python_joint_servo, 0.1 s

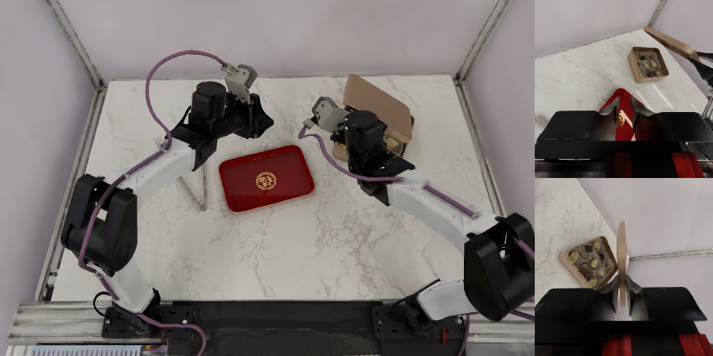R joints 29 81 54 6 33 -53, 409 -203 226, 95 -7 -32, 25 -45 86, 13. L joints -25 99 70 7 18 -11, 430 36 201, 66 -66 -36, -59 -75 30, 22. Camera -169 7 955, 50 3 -86, 0 -100 -3
right.servo_j([0.503, 1.421, 0.936, 0.100, 0.568, -0.921])
right.gripper.move(0.013)
left.servo_j([-0.439, 1.720, 1.216, 0.117, 0.317, -0.192])
left.gripper.move(0.022)

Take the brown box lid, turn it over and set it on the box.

right.servo_j([0.525, 1.584, 0.801, 0.557, 0.714, -1.212])
right.gripper.move(0.000)
